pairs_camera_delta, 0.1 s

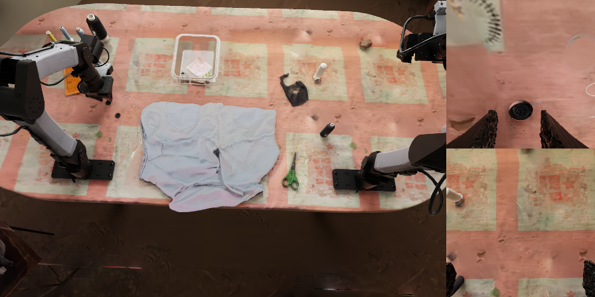R 525 -254 800, 3 -13 99, 100 5 -2, 94. L -422 -181 1066, 1 38 93, 100 5 -3, 34. Camera 962, 0 -35 -94

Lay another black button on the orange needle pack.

R: position x=+0 y=+0 z=+0 | L: position x=+2 y=+5 z=+1 rotation rx=+0.4 ry=+0.0 rz=+0.2 grip=+1
